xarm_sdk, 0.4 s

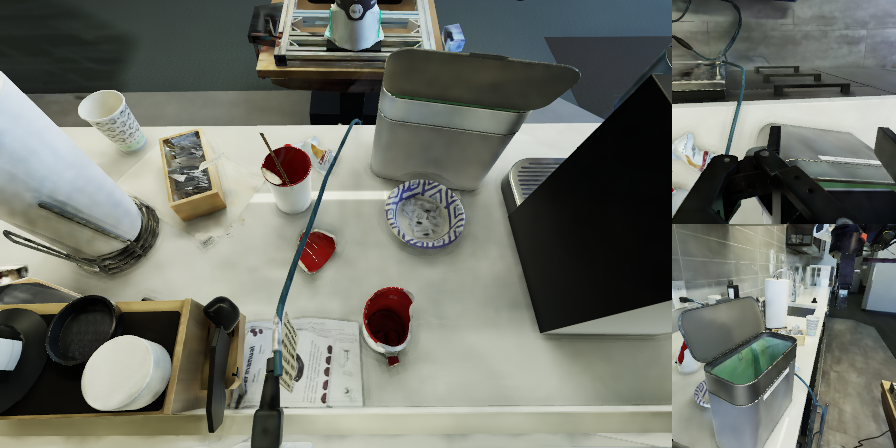R 365 69 317, -7 21 -97, -7 97 22, 71. Camera 982 5 557, -46 -3 -89, -6 100 0
arm.set_servo_cartesian([365.4, 69.2, 317.1, 167.4, -3.2, -175.3])
arm.set_gripper_position(687)

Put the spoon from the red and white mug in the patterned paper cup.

arm.set_servo_cartesian([410.2, 26.6, 293.5, 165.5, 1.8, -166.1])
arm.set_gripper_position(645)
